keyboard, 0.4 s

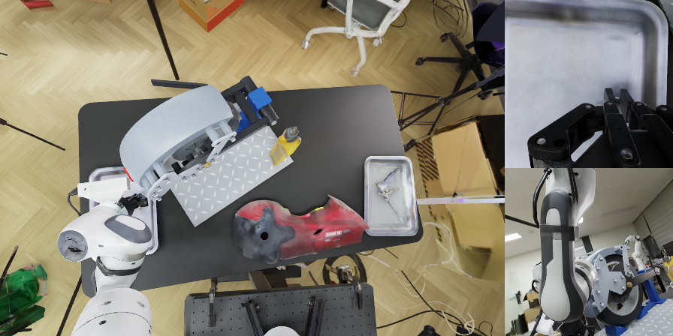R -292 881 43, 3 94 35, 99 -8 13, 12. Camera 904, 13 98 17, 99 -13 0

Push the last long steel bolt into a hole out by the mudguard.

> d16 r43 s28 e12 x12
